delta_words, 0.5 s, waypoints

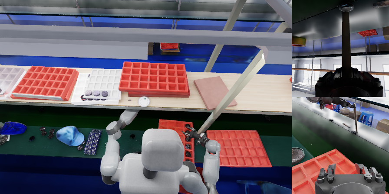R 357 1280 537, -52 53 67, 72 -14 67, 53. L 67 1253 975, 49 25 83, -86 0 51, 25. Camera 1470, 1 82 57, 100 -1 0

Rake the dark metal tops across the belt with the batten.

R right 0 tipaway 0 open 1 L left 13 up 6 near 26 tipnear 3 tipleft 2 close 25
